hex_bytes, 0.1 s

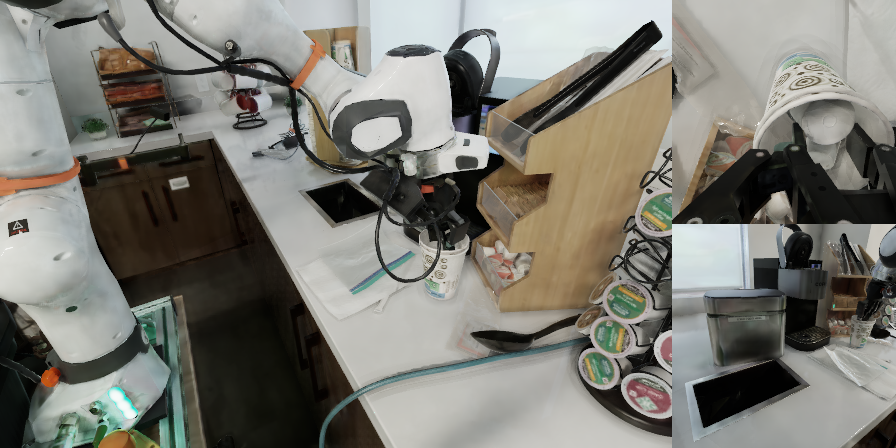R 166 374 557, 21 97 11, -41 -2 91, 37. Camera 482, -4 49 87, 100 8 0

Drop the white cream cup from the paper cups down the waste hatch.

800800800800800800968
